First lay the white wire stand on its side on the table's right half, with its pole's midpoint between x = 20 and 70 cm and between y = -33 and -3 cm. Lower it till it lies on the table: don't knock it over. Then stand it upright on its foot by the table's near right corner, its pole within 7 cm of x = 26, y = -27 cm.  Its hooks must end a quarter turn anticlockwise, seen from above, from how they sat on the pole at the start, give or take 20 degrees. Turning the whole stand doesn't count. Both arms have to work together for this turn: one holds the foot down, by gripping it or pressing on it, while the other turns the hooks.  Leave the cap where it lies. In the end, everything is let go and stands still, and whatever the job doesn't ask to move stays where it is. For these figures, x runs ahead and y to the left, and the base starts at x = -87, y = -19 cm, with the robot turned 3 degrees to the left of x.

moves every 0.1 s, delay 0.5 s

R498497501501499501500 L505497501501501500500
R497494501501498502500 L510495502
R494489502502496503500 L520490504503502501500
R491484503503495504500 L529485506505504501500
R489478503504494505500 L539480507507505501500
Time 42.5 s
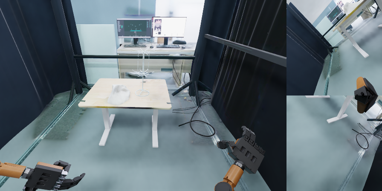C530 R630666394484571569402494484150e631636285 L376692371471540587595504530151e363640277 E500530

R486473504505492506500 L546476509508506502500e517501497
R484469505506490508494 L550474510508506501500e517501500
R482465506506489509494 L552473510509506501500
R481462506506488509500 L553473510509507502500
R480461506507488510500 L553472510508507502500
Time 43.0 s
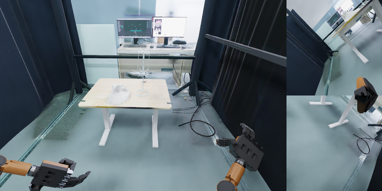C530 R625658395474566570404488475150e636635283 L389685374475532591597503525151e368640277 E500530

R480462506507488510495 L552471509508506501500
R480462506507488509495 L552470507509506501500
R481461506507488509500 L551468502508507502500
R480461507507488510500 L550467499508507502500e508497508
R480462507507489510500 L548465496509506501500e505497507
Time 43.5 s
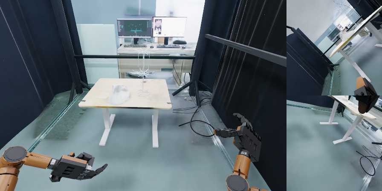C530 R614637399445548568417475450142e646634282 L420669380487514598599504512151e379640278 E500530

R480461507507489509500 L547464493508506501500
R480461507507488509493e510492515 L547463492508506501500
R480461507507488510493 L548462491508506501500e477493531
R480462506507488509500 L547463491508506502500
R481463506507489509500 L546463491509508503500
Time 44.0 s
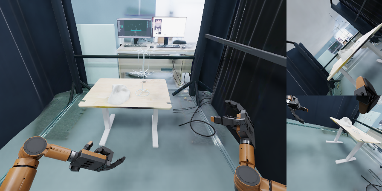C530 R603617402425529559434470431139e652631285 L445653381498499600600506502151e385638284 E500530

R484468506506491508500 L545463492508507502500
R486472506505491506500 L544464492508505501500
R488477505504493505495 L537470493506504501500
R491481503504495504495 L530476494505504501500e514487517
R494487502503496503500 L520484496504503500500e504490515
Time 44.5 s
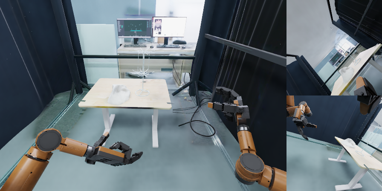C530 R591596406409506542459470414132e656627292 L471632376510485598599510492151e385633295 E500530

R496492502501498502500 L512490498
R498497501 L506495499
L502499499
hold
hold
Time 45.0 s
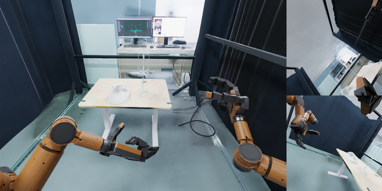C530 R586584408405494530473474408127e655625298 L489618373517474595598513485151e395627303 E500530

B505498502
B509497504
B514496505
B518495506
B520494507
B521494507
B521493507
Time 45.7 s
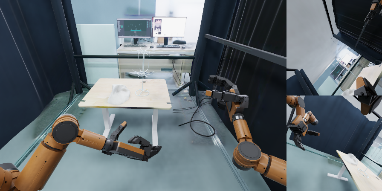C530 R585583408405493529474473407127e655625300 L490617373518474595598513485151e396626305 E500530

B521493508
B521493508
B521493508
B521494507
B520494507
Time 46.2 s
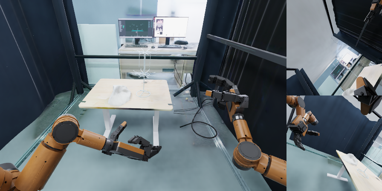C529 R584583409404493529474473407127e654625300 L489617373517474595598513486151e396626304 E500530

B520494508
B520494508
B521493508
B521493508
B521493507
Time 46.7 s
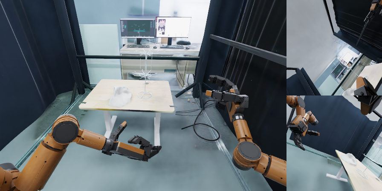C530 R585585410405493529474473407127e655627301 L490619375518474595598513485151e396628306 E500530

B521493508
B521494508
B521494507
B521494508
B521493507
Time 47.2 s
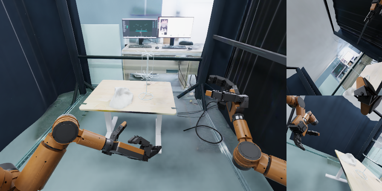C530 R586585409405493529473473407127e656627300 L491619374518474595598513485151e397628306 E500530

B520493508
B520493508
B520493508
B521494508
B521494508
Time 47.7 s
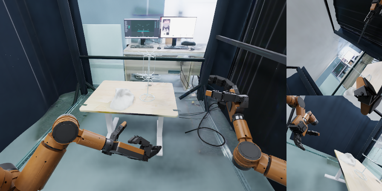C530 R585584407405493530473473407127e655625298 L490617373518474595598513485151e396627305 E500530

B521494508
B521493507
B521493507
B520493508
B520493508
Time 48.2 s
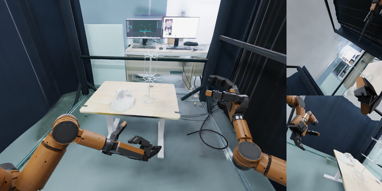C529 R585581411404493529474473407127e656623302 L490615376517474595598513486151e397624307 E500530

B520494508
B521494508
B521494508
B521493507
B521493507
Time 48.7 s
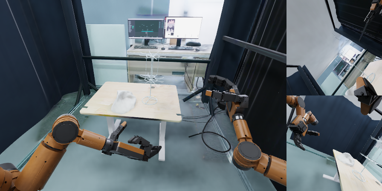C530 R589582408405493530473473407127e659623299 L495615373518474595598513485151e400624305 E500530

B521493507
B521493508
B520493508
B520493508
B520494508
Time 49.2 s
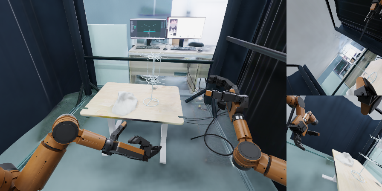C530 R586585408405493529473473407127e656626299 L491618373518474595598513485151e397628305 E500530

B521494508
B521494508
B521493508
B521493507
B520493507
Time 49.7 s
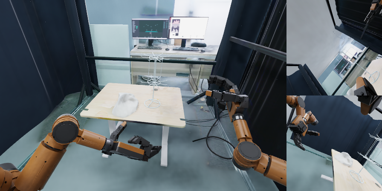C530 R586582408405493529474473407127e657624299 L492616372517474595598513486151e398625304 E500530

B520493507
B520493508
B521493508
B521493508
B521494508
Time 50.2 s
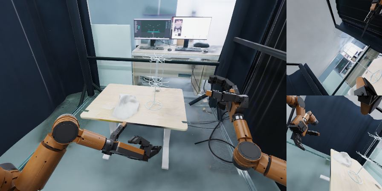C529 R588583412404493528475473407127e659624304 L494616376516474595598513487151e401626306 E500530

B521494508
B520494508
B520493507
B520493507
B521493508
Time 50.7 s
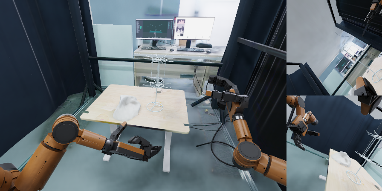C530 R584584409405493530473473407127e654625299 L489617374518474595598513485151e395626306 E500530

B521493508
B521493508
B521493508
B520493508
B520493507
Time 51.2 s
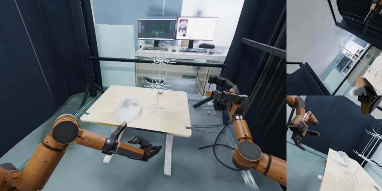C530 R585588406404493528474473407127e655629297 L490621370517474595598513486151e396631300 E500530

B520493507
B520494508
B521494508
B521494508
B521493508
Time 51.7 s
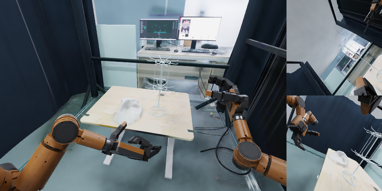C530 R586585409405493529473473407127e656626300 L491618374518474595598513485151e397628305 E500530

B521493508
B520493508
B520493507
B520493507
B520493507
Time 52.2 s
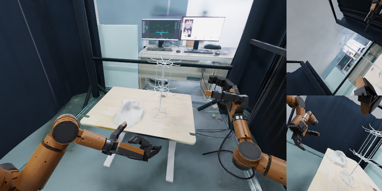C530 R585585411405493529473473407127e655626301 L490618376518474595598513485151e396627307 E500530

B521493508
B521493508
B521493508
B521493508
B520493508
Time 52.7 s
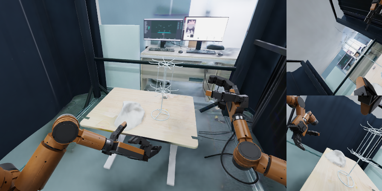C530 R586583411404493529474473407127e657625302 L491617375517474595598513486151e398626306 E500530

B520493508
B520493508
B520493507
B520494507
B521494507
